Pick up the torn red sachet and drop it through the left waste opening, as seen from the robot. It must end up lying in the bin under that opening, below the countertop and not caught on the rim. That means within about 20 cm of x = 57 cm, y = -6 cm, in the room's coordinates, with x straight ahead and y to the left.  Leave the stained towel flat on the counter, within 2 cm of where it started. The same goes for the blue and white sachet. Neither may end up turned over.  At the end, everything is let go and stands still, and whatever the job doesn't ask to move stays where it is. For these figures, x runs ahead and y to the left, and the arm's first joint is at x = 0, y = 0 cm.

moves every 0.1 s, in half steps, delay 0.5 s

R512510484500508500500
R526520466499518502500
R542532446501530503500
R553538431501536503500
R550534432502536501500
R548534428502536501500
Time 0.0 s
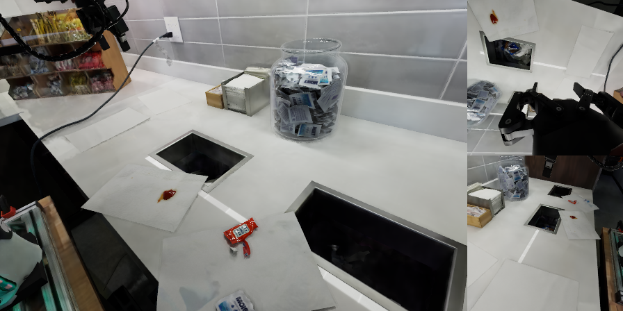C537 R415532425507599516414498552089e354451310

R547534426503538499500
R543530432503536499500
R545532429501536498500
R547532426501538498500
R544530431501536498500
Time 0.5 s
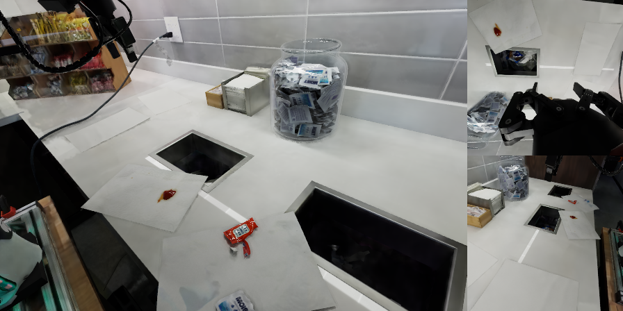C537 R423539416506599513424496565089e354451309

R546532427501536498500
R550534425501538498500
R545530429501536498500
R548532428499536497500
R549534427499538497500
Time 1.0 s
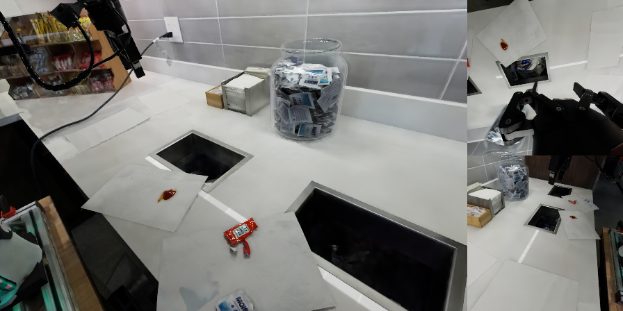C537 R432545405506599511440495580089e352451308

R545532433499534497500
R549534431500536500500
R551538430500538500500
R548536435498536499500
R552540433498536499500
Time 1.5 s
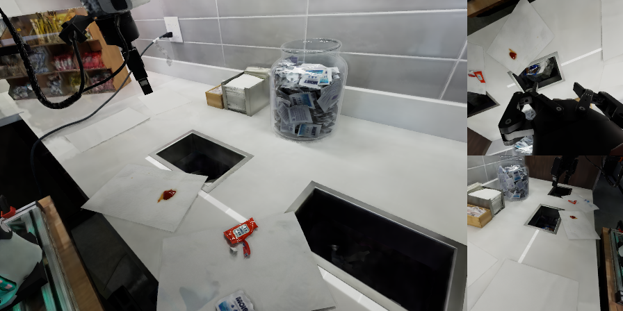C537 R441552393507599510459494591089e352451308

R553542431497538501500
R550538436497534501500
R552540433497536501500
R555540432497538501500
R549538438498534499500
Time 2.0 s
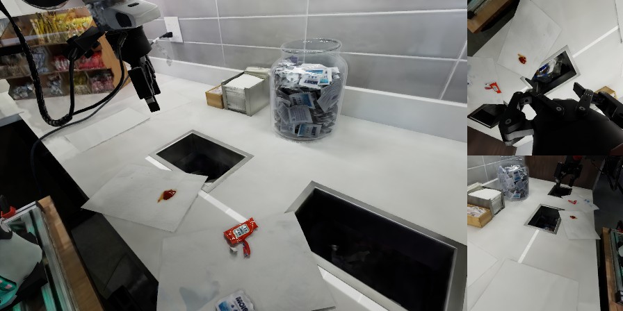C537 R449558381507599508480493598089e354451309

R551540435497536501500
R552540433499538502500
R550536436497534501500
R556538435497536501500
R558538434497538501500
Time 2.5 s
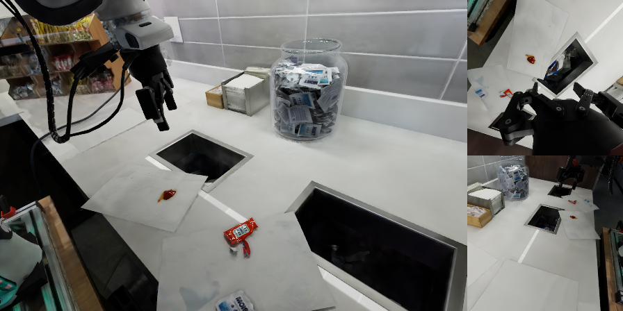C537 R458564370506600506502494600089e358451312

R557534440497534501500
R559536437497536501500
R563538434496538502500
R558534439496534502500
R560538435496536502500
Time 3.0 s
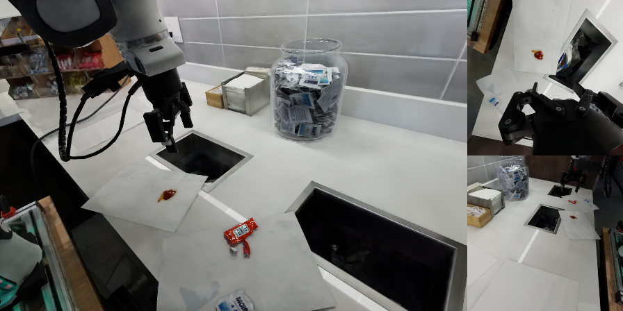C537 R466572358506600505523494597089e365451315

R563540434497538501500
R557538440499536502500
R558542439499536502500
R560546440498538503500
R556542447499536502500
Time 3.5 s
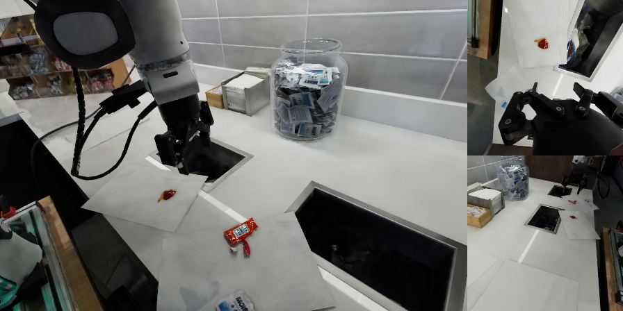C537 R475578346504600503544495590089e373452317

R556550447501538503500
R554552450501536503500
R550552453501534503500
R539538467499526502500
R533534475500524500500
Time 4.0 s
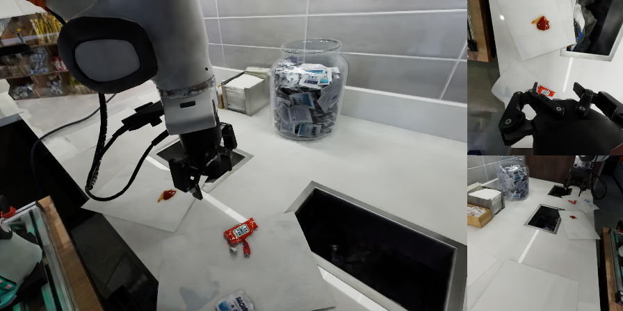C537 R483585334503600501562498579089e384454319

R529530482500522500500
R524528482502520501500
R523526481500518500500
R522522482500516500500
R521520484500514500500
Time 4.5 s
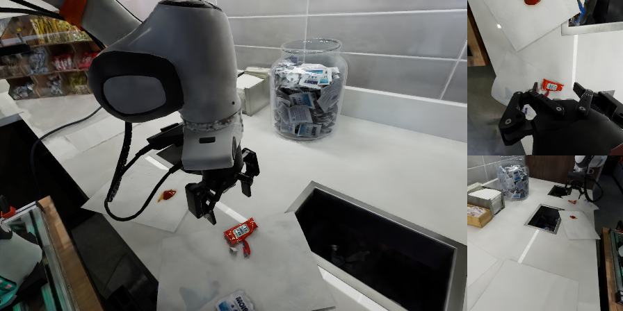C537 R490594326501600500575499566089e394458321

R519516488501514498500
R519516488501512498500
R517516487501512498500
R513512489501510498500
R512508491501508498500
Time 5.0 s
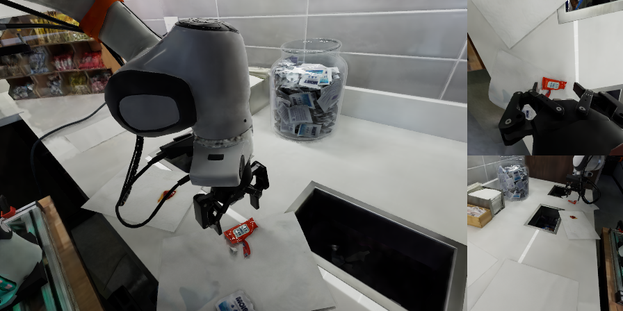C537 R493599323500600500581500559089e400461322

R510502494501508498500
R509500496501506498500
R508498498
R506498497
R506500497
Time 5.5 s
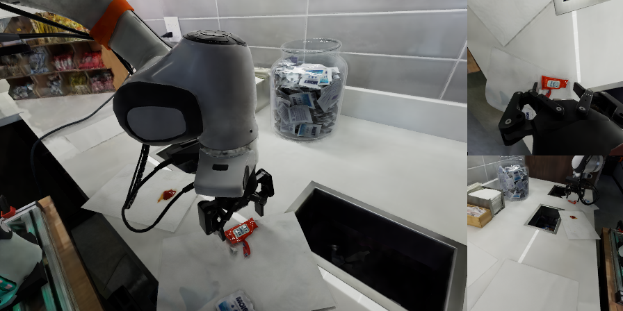C537 R495602321500600500583500555089e403463322

R504500498
hold
hold
hold
hold
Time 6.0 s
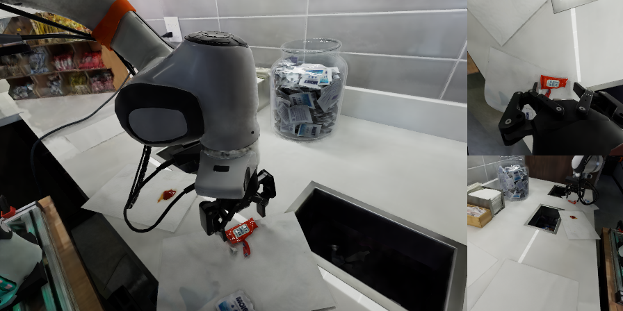C537 R495602321500600500585500553089e403463322

R496504502500502500500
R494510503500506500500
R491512504500506500500
R491516504
R490518506
R492516507
R492514507
R492512507
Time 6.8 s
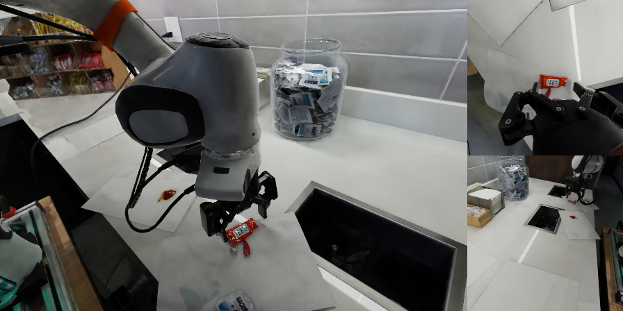C537 R496603321500600500586500551089e404463322

R491512508
R491512508
R491512508
R492512509
R492512509
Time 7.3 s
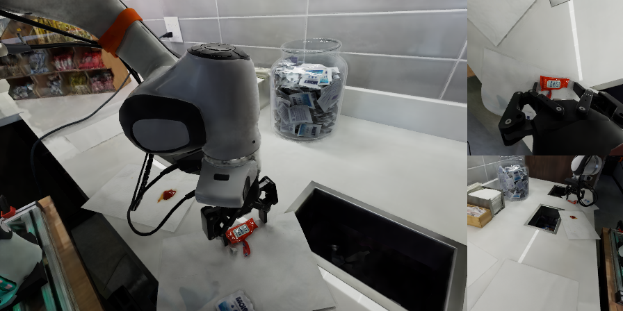C537 R496605320500600500587500550089e405464323

R492514509
R492516509
R492518509
R492522509
R492524509
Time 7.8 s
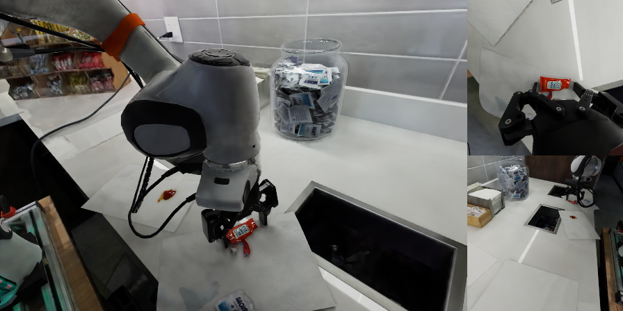C537 R496607320501600500587500549089e406465323

R500500500500500500500
hold
R500498500
hold
R497492501
R497484501
R497486501
R496486500
R493488501499500502493
R490488501499500502493
R490490501499500502495
R488492500
R487494502
R487494502
R487494502
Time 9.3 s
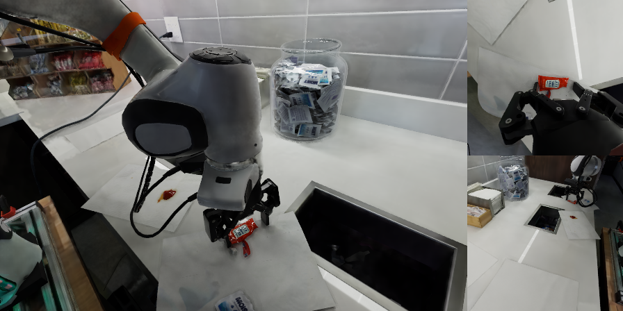C537 R497606320501600500587499549084e406465323

R488494500
R491494500
R494496499
R498498499500498500493
R500500500500500500493
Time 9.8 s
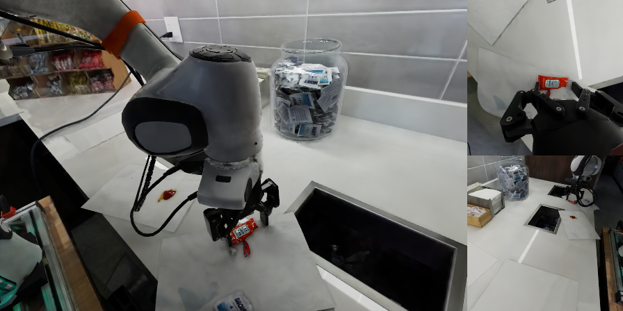C537 R497606320501600500588499548082e406465323

R500502500500500500495
hold
hold
hold
hold
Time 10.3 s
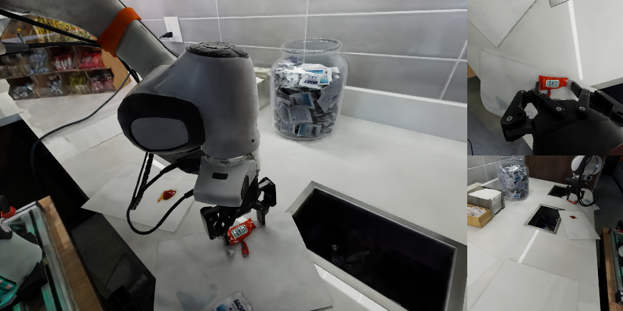C537 R495605320501600499587500549077e405464323

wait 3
R503502499500500500484
R503502499500500500484
R503500499500500500487
R503502499500500500492
R503502499500500500492
R503502499500500500492
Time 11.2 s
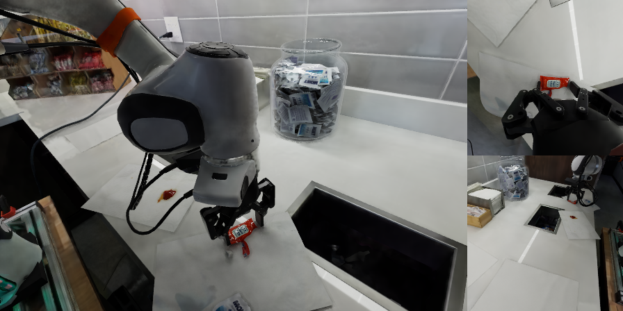C537 R495605320500600499587500549073e405464323

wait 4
R503484499
R503468499
R502440501
R499414502
R495424504
R494444503
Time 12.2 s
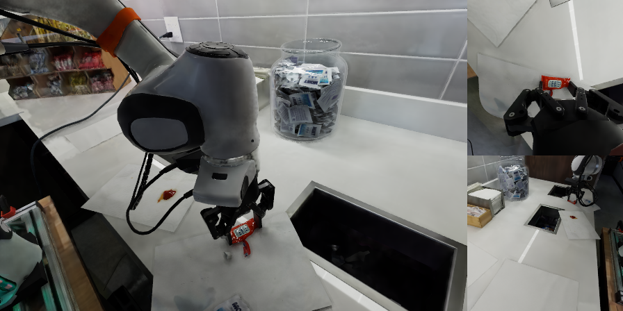C537 R495605320500600499587500549066e404464323

R491470504
R490488501
R490496501
R490496501
R492496502
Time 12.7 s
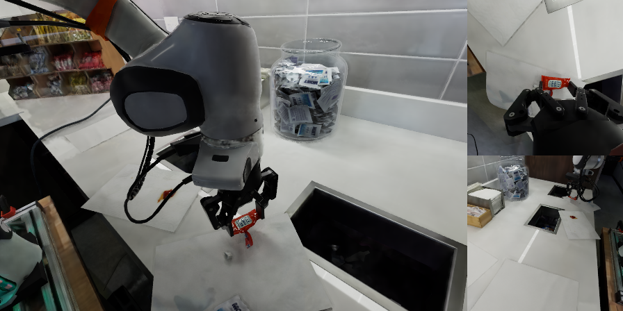C537 R497596320501600499587500549066e401461322

R492496502
R495494501
R496494500
R497496501
hold
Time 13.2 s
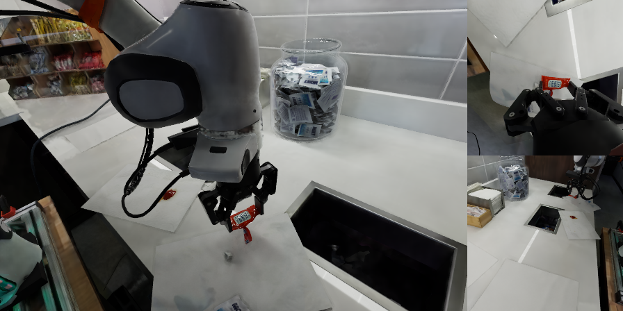C537 R496594320500600499587500549066e399460321

hold
hold
hold
hold
R492500523500500500460
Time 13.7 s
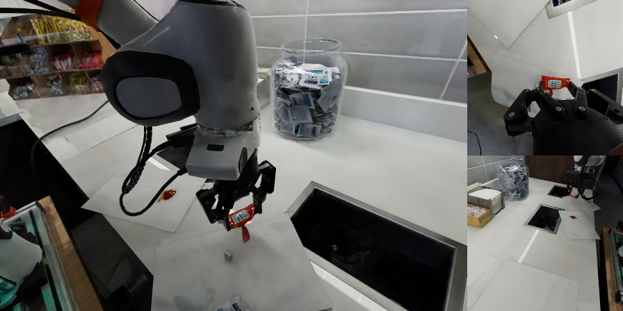C537 R496593320500600499587500549066e398460321

R480500546
R467498571
R459496587
R458494589
R458492589
R458492586
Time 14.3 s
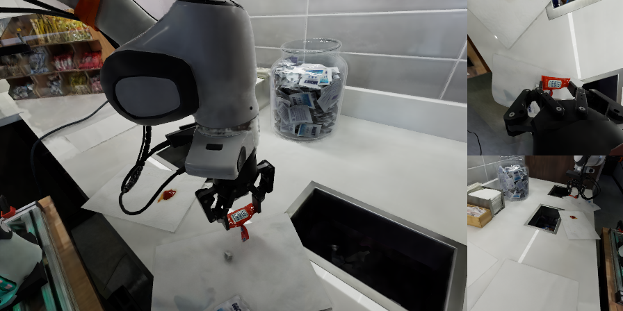C537 R495593321500600499587500549066e397460321

R460492583
R461494584
R462494587
R463494585
R465496586
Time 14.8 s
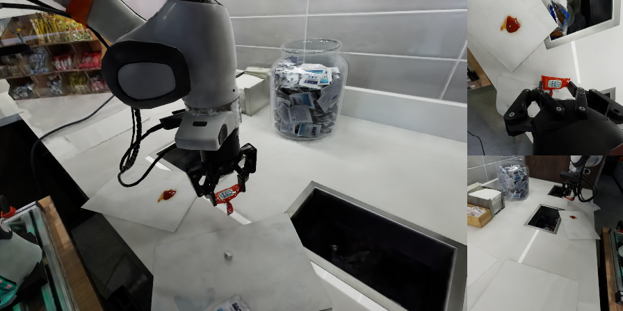C537 R488593337499600499587502549066e393458324

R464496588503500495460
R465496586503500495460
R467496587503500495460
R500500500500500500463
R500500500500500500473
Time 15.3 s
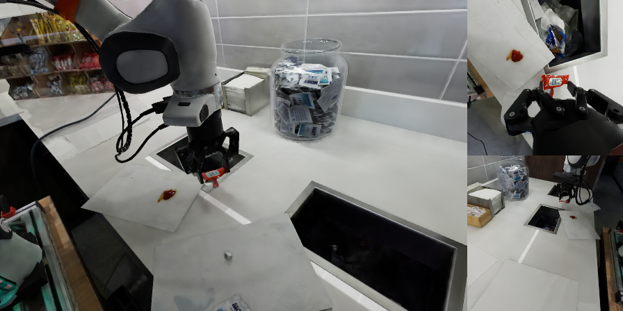C537 R479592353499600499587502549061e389456326

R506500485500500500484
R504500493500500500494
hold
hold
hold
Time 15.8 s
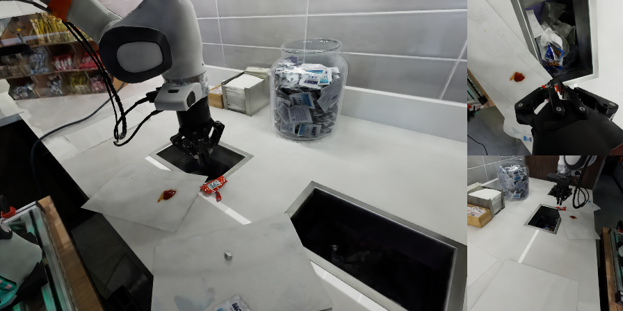C537 R473591366499600499587502549011e386456327

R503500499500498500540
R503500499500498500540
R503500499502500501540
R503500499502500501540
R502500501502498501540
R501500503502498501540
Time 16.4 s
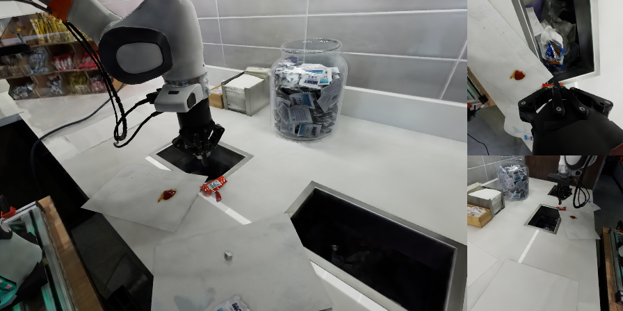C537 R473592364499600498587502549002e386456327

R500500504502498501540
R500500504502498501536
R501500503502500501526
R501500503500500500516
R501500503500500500507
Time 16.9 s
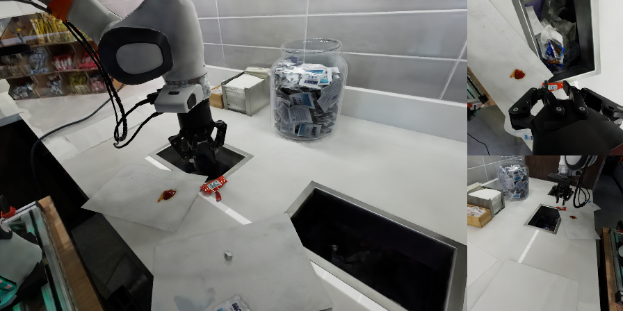C537 R473592364499600498587502548048e386456327

hold
hold
hold
hold
hold
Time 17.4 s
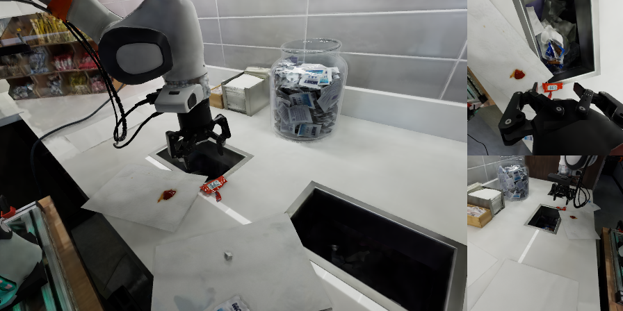C537 R473592364499600498587502549089e386456327

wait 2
R506518490503496499500
R512532479503494499500
R514542471503492499500
R516540472501494498500
R518540476500494496500
R518538480501494494500
R517536482501496494500
R515532481503496495500
R514530480503496495500
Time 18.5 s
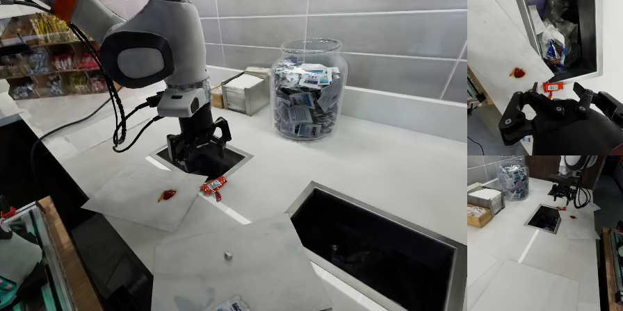C537 R474594362497600499585503552089e388456327

R514528480501496494500
R514528480501496494500
R513528482501498494500
R511522485
R510518487
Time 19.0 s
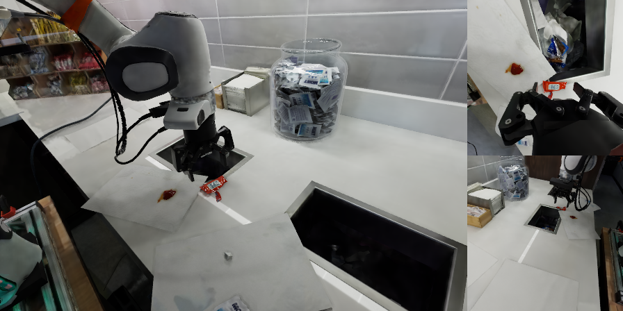C537 R475598360497600500584503555089e391458328

R508514491
R508512491
R508512491
R508512491
R503510490
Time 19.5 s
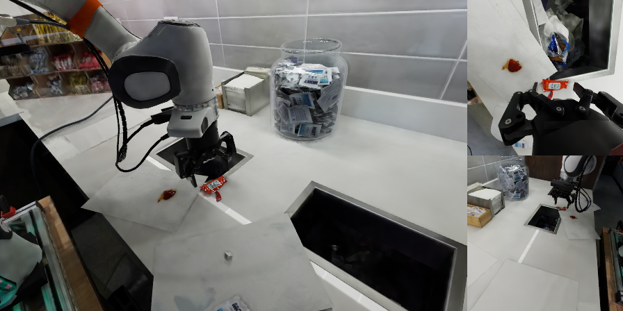C537 R476601358498600500583502556089e393459329

R501508494
R499504497
hold
hold
hold
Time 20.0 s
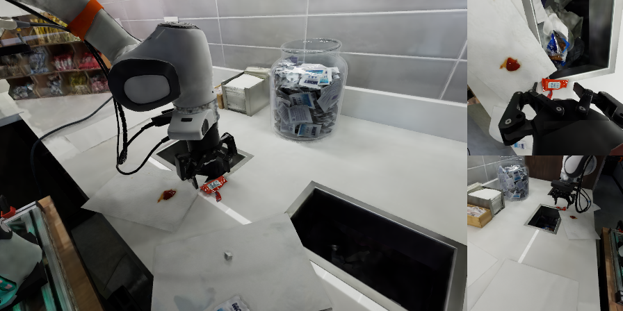C537 R477602357499600500583501556089e393459329

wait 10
R502504504500498500500
R503508506501496498500
R504514505
R502518504
R502522501
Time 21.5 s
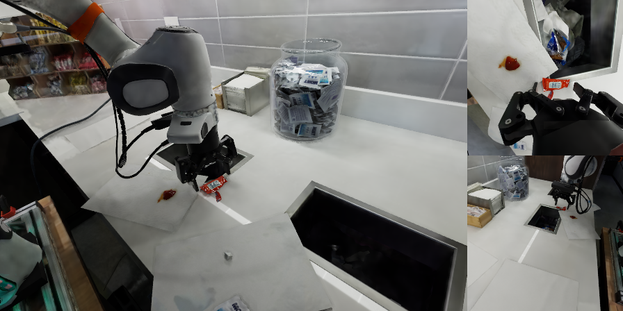C537 R477603357500600500583500556089e394459329

R502522501
R501522503
R501520503
R501520503
R501520503
R501520503
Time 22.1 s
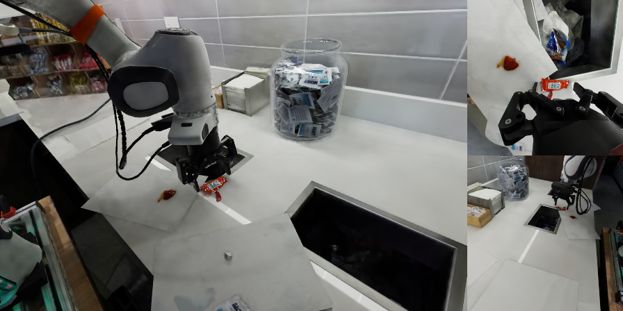C537 R477604357501600501582499557089e394459330

R501520503
R501520503
R501518503
R501520503
R501522503
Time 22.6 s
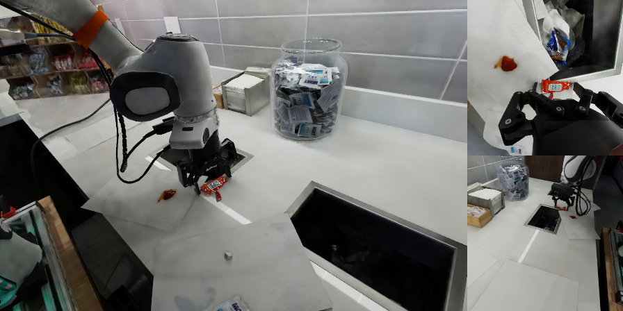C537 R477606357501600501582499557089e396460330

R501526503
R501528503
R501532503
R501534503
R500500500
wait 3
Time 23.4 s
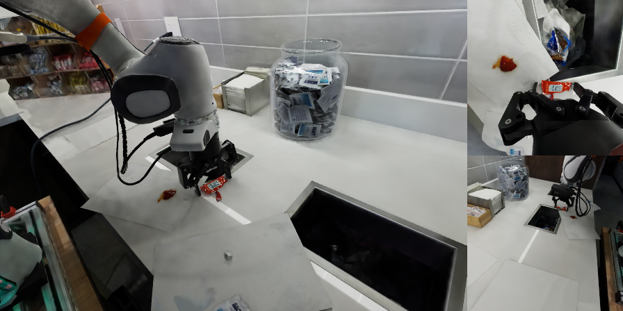C537 R477607357501600501582499557089e396461331

R500494500
R500488500
R500488500
R498490499
R498492499499500502493
R497492498499500502493
R497492498499500502495
R497494498
R495496497
R495496497
R495496497
R497496498
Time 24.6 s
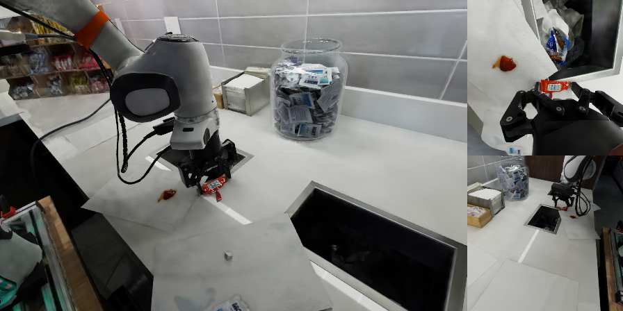C537 R478606357502600502582498557082e396460330

hold
hold
R501502498500502500493
R501502498500502500493
R501502498500502500495
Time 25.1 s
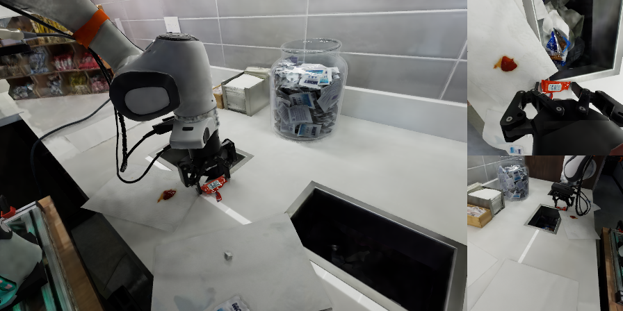C537 R477605357501600501582499558082e395460330

hold
hold
hold
hold
hold
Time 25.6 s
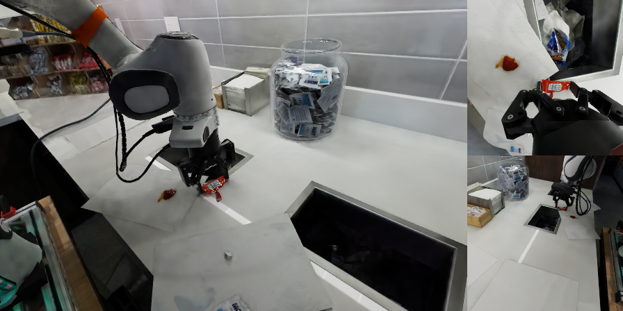C537 R477605357501600501582499558075e395460330

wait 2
R499502502500500500484
R499502502500500500484
R499502502500500500487
R499502502500500500491
R499502502500500500491
R499502502500500500492
hold
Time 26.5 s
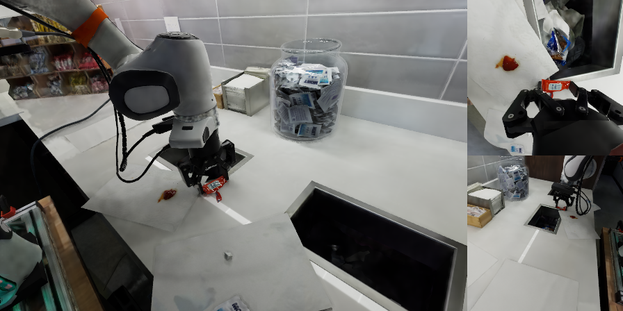C537 R477605357501600501582499557070e395460330

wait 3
R499490502
R499478502
R499454502
R500432500
R502436501
R503450499
R503468499
R502484497
R500490496
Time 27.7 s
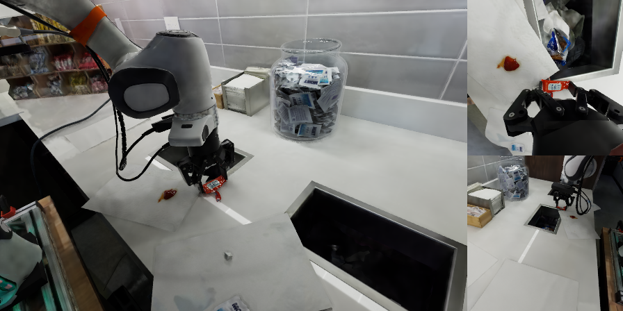C537 R477603357500600501582499557067e394459329

R502492497
R502492497
R504492498
R503494499
hold
